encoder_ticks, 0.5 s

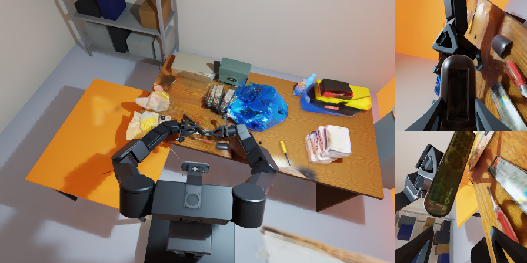R joints -44 23 54 -45 -121 40 75, 490 -82 101, -13 97 -21, 42 -14 -90, 69. L joints 42 -26 -57 67 -37 -6 51, 500 23 125, 12 -99 -11, -28 7 -96, 37. Camera -194 -16 1285, 50 2 -86, 8 -100 2
1553,2305,2661,1533,671,2508,2900,69,2521,1754,1402,2806,1630,1985,2625,37

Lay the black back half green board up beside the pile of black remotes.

1614,2316,2590,1401,640,2298,2875,70,2490,1776,1410,2728,1576,2205,2723,0
